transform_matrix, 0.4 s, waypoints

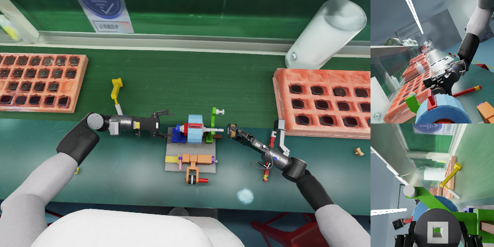R 366 -208 121, 50 86 2, 4 1 -100, 58. L 373 32 159, -1 -100 0, -90 0 -43, 69. Camera 142 -32 841, 33 1 -94, 4 -100 0
right matrix: 0.863 0.036 0.504 0.366 -0.505 0.006 0.863 -0.208 0.029 -0.999 0.023 0.121; gripper: 0.058
left matrix: -0.435 -0.900 -0.007 0.373 0.007 0.005 -1.000 0.032 0.900 -0.435 0.004 0.159; gripper: 0.069

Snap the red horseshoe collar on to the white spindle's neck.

right matrix: 0.863 0.043 0.504 0.369 -0.504 0.007 0.864 -0.204 0.033 -0.999 0.028 0.121; gripper: 0.042
left matrix: -0.328 -0.943 0.050 0.394 -0.434 0.104 -0.895 0.009 0.839 -0.316 -0.444 0.194; gripper: 0.070
